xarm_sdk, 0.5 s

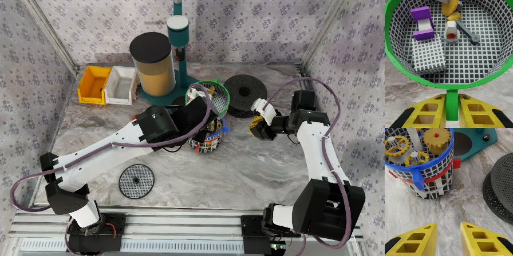R 314 -246 174, 39 62 -68, 85 -53 0, 22. L 266 -49 276, 61 -24 -76, -37 -93 -1, 9. Camera -84 -49 877, 48 2 -88, 1 -100 -2
right.set_servo_cartesian([314.5, -246.1, 174.4, -180.0, -47.3, 58.2])
right.set_gripper_position(200)
left.set_servo_cartesian([266.0, -48.7, 275.6, -179.4, -40.9, -22.4])
left.set_gripper_position(82)

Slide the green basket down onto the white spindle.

right.set_servo_cartesian([314.5, -245.9, 174.2, -180.0, -47.2, 58.2])
right.set_gripper_position(206)
left.set_servo_cartesian([268.2, -52.8, 207.6, -181.6, -43.0, -20.5])
left.set_gripper_position(0)
